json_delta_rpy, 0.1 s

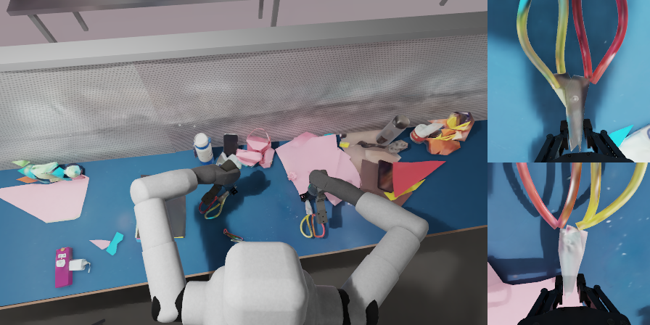R 407 -246 50, 0 1 -100, -24 97 1, 18. L 434 116 62, 0 0 -100, 70 71 0, 20. Camera 56 57 1256, 40 0 -92, 2 -100 1

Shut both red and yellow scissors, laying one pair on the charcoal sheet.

{"right": {"position": {"x": -0.3, "y": 6.2, "z": -0.2}, "rotation": {"roll": -0.2, "pitch": 0.1, "yaw": 0.7}, "grip": 0.00}, "left": {"position": {"x": -0.1, "y": 6.5, "z": -0.1}, "rotation": {"roll": 0.1, "pitch": 0.0, "yaw": 0.8}, "grip": 0.00}}
